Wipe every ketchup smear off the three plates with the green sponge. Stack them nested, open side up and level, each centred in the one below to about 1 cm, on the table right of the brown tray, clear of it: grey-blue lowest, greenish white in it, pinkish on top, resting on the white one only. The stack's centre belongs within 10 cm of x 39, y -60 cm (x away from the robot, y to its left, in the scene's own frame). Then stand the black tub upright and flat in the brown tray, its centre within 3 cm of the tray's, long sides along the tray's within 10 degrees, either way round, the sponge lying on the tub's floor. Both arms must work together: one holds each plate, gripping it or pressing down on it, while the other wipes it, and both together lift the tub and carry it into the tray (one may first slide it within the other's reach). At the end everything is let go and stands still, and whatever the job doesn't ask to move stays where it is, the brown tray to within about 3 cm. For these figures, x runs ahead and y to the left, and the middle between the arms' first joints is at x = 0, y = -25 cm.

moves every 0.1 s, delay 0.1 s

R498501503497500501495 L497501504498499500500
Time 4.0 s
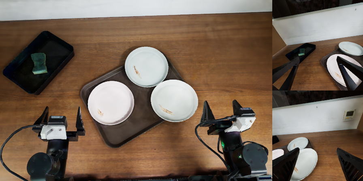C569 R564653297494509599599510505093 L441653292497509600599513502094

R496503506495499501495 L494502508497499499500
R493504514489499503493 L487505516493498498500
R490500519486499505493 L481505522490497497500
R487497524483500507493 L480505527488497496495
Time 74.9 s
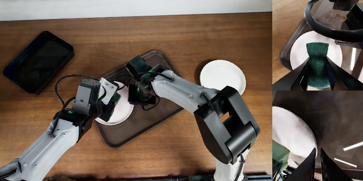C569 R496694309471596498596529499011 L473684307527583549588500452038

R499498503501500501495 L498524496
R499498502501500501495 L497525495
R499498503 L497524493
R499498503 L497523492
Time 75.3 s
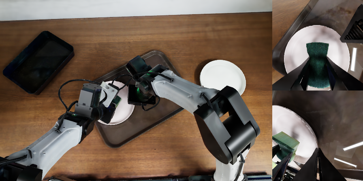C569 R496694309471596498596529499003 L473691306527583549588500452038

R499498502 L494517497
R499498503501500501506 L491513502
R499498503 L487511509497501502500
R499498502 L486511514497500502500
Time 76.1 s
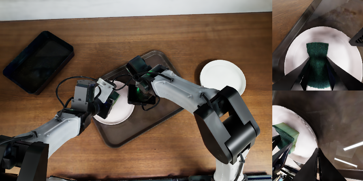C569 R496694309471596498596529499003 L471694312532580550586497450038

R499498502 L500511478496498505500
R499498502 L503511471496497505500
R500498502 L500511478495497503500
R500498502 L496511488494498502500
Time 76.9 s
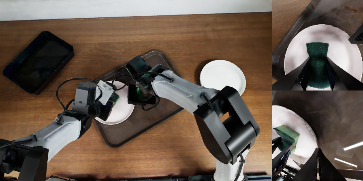C569 R496694309471596498596529499003 L470694311530581551587499450038

R500498502 L490503506496499503500
R499498501 L493497500496499504500
R499498501 L493482499497498504500
R499498501 L494467501499498503500
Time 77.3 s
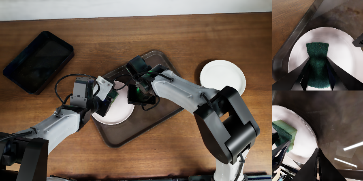C569 R496694309471596498596529499003 L469694313530583548586497450038

R500498502 L495469505501498502500
R500498502 L491465517505499501500
R499498501 L484464521505499500500
R499498501 L476466525506500500500
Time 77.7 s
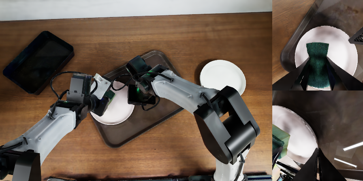C569 R496694309471596498596529500003 L466689312527586543588497452038

R499498501 L473467529507501500500
R500498502 L472472528506503500500
R500498502 L475478525504504500500
R500499501 L482485520503504499500
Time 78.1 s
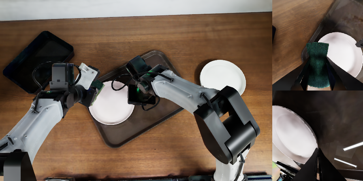C569 R496694309471596498596529500003 L455681319525585547589499455038

R499498501 L487488516502505499500
R499498501 L490488514502504499500
L490488514503504500500
L492488513503503500500
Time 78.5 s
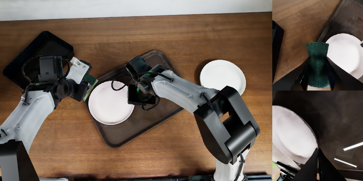C569 R496694309471596498596529500003 L449679323526585547589498454038

R500498501 L494490511502503500500
L496491510
L496491510
L495491510
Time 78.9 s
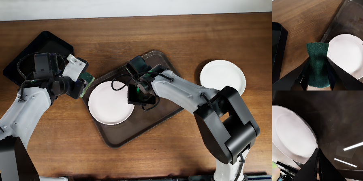C569 R496694309471596498596529500003 L447678325526584547588499453038

L494491510
L495491509
L498492508
L501492507
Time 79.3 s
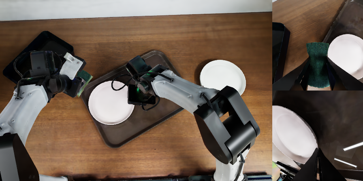C569 R496694309471596498596529500003 L445677326526584547588499453038

L502493506
L501493506
L501493506
L501493506
L501493506
L501493506
L501495505
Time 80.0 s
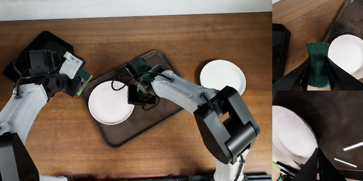C569 R496694309471596498596529500003 L445677326526584547588499452038

L501496504
L501496503
L501496504
L501496504
L501496503
L501496504
L501496504
L501496504
L501495504
L501496504
L501496503
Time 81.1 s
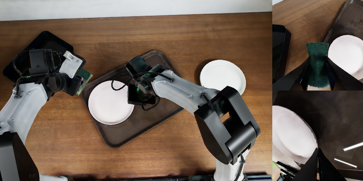C569 R496694309471596498596529500003 L445676327527584547588499452037

L501498502
L501498502
L501497502
L501498501
L501497502
R500495500 L496498504500498499500
R500489500500501499500 L492498507500496499500
R503479501500502500500 L482498512501491499500
R505471503 L474497517501486499500
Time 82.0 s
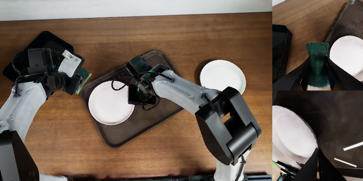C569 R496693308472596497596528499003 L443676328526584548588499453037

R510465508502504501500 L467497521501482500500
R516464511502505501500 L463497524500479500500
R527472513501506501500 L461498524500478501500
R534479513501505501500 L460498524500477501500
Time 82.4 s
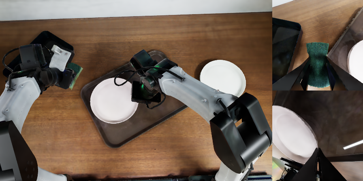C569 R501683308472596498596528496003 L434676334519584551595498468037

R539486511501504501500 L459498523500477501500
R542492506500502500500 L459497523500476501500
R543498501498502499500 L458497523501476501500
R542502499497501499500 L458498523501476501500
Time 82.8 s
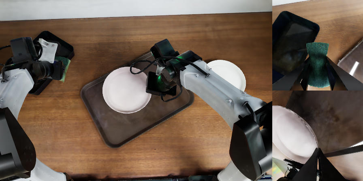C569 R514677314471596504595529490003 L422677341508584554599499488037

R542503499497501500500 L458498523500476501500
R542503499497501501500 L458498522500476501500
R541503499497501501500 L459499521500476501500
R540503499497500501500 L459501519500475501500
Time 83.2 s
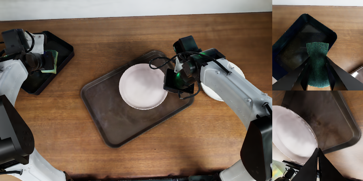C569 R529676316472596506595528485003 L410676349496583555600499509037

R539503499497500501500 L462510516499475501500
R539504499497500502500 L466516513499475501500
R539503499497500502500 L471525509499475501500
R538503498497500502500 L474530509500476501500
